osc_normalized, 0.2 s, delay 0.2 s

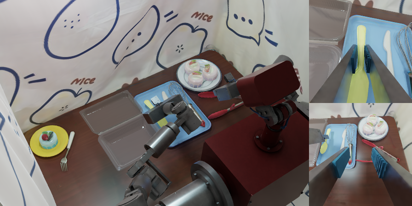R 385 -210 186, 64 -1 -76, -3 -100 -1, 41. L 530 -3 49, 63 -8 -77, 3 -99 13, 13. Camera -305 516 1274, 54 -34 -77, -53 -85 0

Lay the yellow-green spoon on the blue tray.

[0.000, 0.000, 0.000, 0.000, 0.000, 0.000, -0.13, 0.006, -0.009, -0.079, -0.012, -0.001, -0.012, 0.77]
